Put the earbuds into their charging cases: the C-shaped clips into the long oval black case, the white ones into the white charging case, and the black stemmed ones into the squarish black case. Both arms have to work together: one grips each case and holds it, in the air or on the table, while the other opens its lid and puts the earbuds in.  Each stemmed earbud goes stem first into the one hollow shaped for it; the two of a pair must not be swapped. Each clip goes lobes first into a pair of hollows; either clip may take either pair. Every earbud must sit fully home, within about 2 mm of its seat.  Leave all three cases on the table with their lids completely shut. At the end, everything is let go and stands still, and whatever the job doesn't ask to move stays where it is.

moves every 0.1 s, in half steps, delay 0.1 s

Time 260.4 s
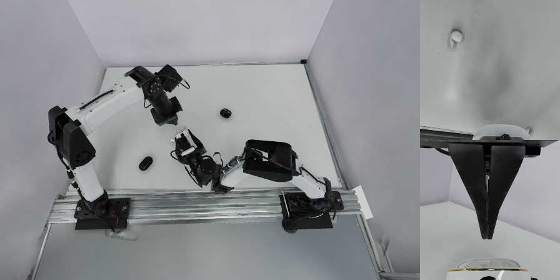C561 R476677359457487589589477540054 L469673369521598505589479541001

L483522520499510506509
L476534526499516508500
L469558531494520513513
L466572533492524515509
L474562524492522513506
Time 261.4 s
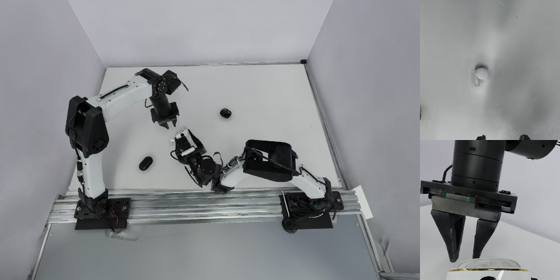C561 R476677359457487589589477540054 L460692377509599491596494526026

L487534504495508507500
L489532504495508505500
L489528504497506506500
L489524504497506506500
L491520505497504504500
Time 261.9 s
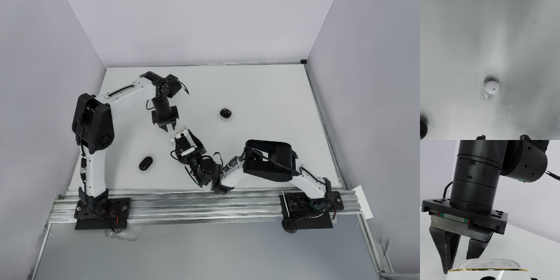C561 R476677359457487589589477540054 L459697377506599486597497523026

L491520503497504504505
L489522504497504504505
L489520502497504504500
L491516503
L494512501
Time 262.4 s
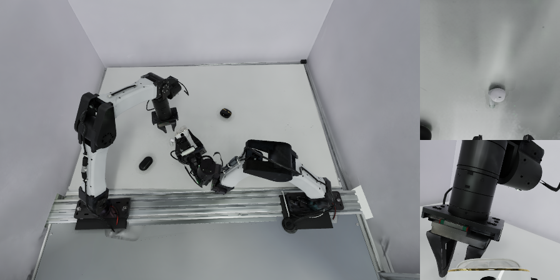C561 R476677359457487589589477540054 L457700377505599484598499520030

L496508501
L498506502
L498506502
L498508502
L498506502
L498504502
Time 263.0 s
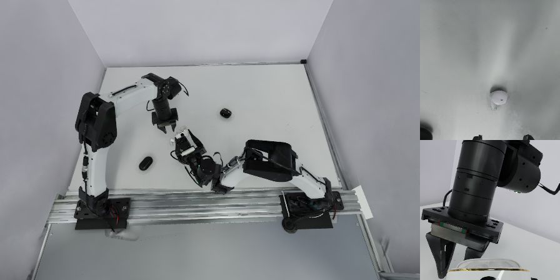C561 R476677359457487589589477540054 L457701377504599483598499520030

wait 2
L498508498
L498514498500498502500
L497530493498496502500
L498544488496494501500
L498552486495494503500
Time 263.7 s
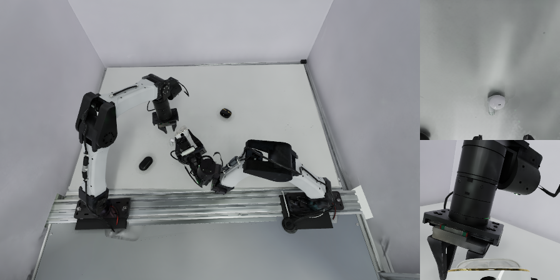C561 R476677359457487589589477540054 L457703377505599484598499520030

L502548486498494502500
L506540491498494500500
L508528491
L508524491
L506522489
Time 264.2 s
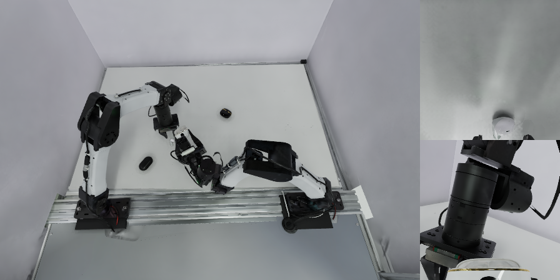C561 R476677359457487589589477540054 L457710376504598483598499521030

L506524487
L506524487
L506522487
L504520486
L504514488
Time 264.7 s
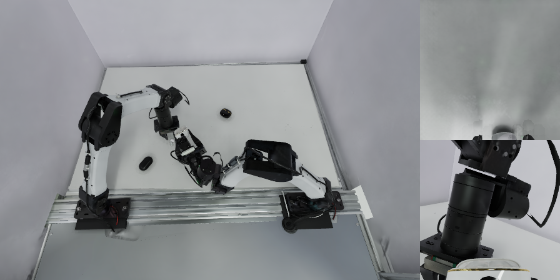C561 R476677359457487589589477540054 L457714376504599483598499522030

L504510488
L504508488
L504506486
L502506486
L502506486
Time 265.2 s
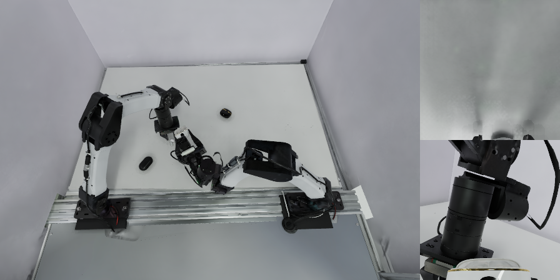C561 R476677359457487589589477540054 L457714376505599484598499522030

L500504488
L503502492
L503500494
L503500496
hold
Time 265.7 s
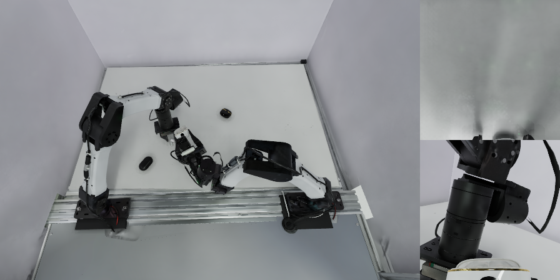C561 R476677359457487589589477540054 L457715375504598483597500523030

hold
hold
L500500498500500500480
L500500498500500500480
L500500500500500500486
L500498500500500500494
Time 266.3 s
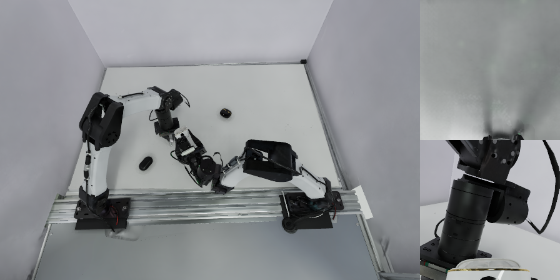C561 R476677359457487589589477540054 L457715375504598483597500524017

L500498500500500500494
L500500500500500500494
L500492500500500500504
L500486500
L497468506502498500500
L494450509504494501500
L487418520512488504500
L484388534519482505500
L474360547530474505500
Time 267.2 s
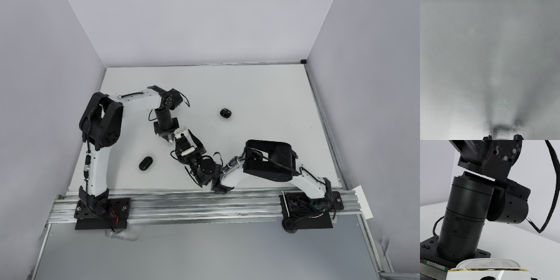C561 R476677359457487589589477540054 L456711375503598482596502527017

L463342553537468508500
L454342547541462511500
L449348542542460513500
L466362521540464515500
L485370504540470517500
